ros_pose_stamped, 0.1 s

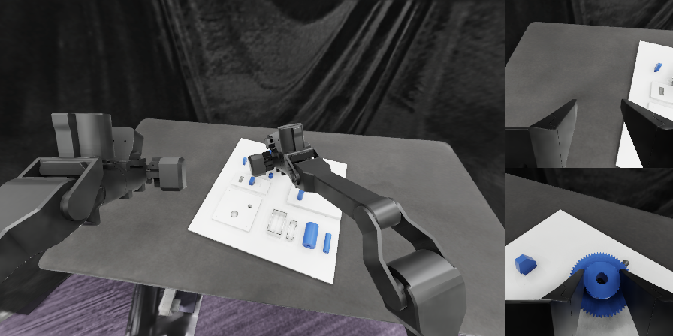R 607 18 49, 74 32 -58, 40 -92 1, 29. L 409 283 194, 75 6 -65, 8 -100 0, 42. Camera 131 31 555, 63 7 -77, 10 -99 -1
right_pose: {position: {x: 0.6067, y: 0.0181, z: 0.0486}, orientation: {x: -0.871, y: -0.184, z: -0.447, w: 0.090}}
right_gripper: {position: 0.0290}
left_pose: {position: {x: 0.4085, y: 0.2828, z: 0.1940}, orientation: {x: -0.908, y: -0.037, z: -0.416, w: 0.017}}
left_gripper: {position: 0.0419}

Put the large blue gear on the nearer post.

right_pose: {position: {x: 0.6105, y: 0.0193, z: 0.0441}, orientation: {x: -0.896, y: -0.189, z: -0.393, w: 0.080}}
right_gripper: {position: 0.0000}
left_pose: {position: {x: 0.4084, y: 0.2829, z: 0.1940}, orientation: {x: -0.909, y: -0.037, z: -0.415, w: 0.017}}
left_gripper: {position: 0.0420}
